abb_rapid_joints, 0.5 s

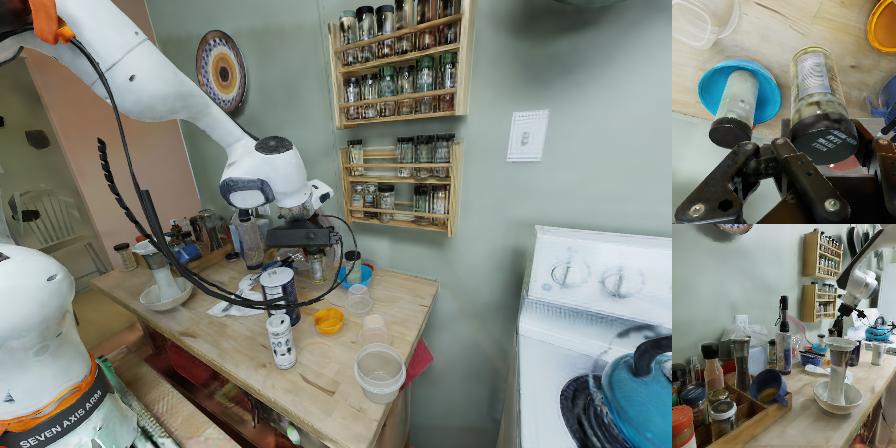R joints 12 0 -24 -144 50 161 -80, 528 -112 153, 43 15 -89, -37 93 -2, 50. Camera 8 -547 482, 77 53 -35, 54 -84 -9
MoveAbsJ [11.8,-0.1,-23.7,-143.7,50.1,161.5,-80.2], vmax, fine, tool0;
g_MoveTo 49.9;

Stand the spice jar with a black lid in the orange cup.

MoveAbsJ [6.1,-4.8,-30.2,-145.8,46.3,149.1,-98.3], vmax, fine, tool0;
g_MoveTo 9.2;
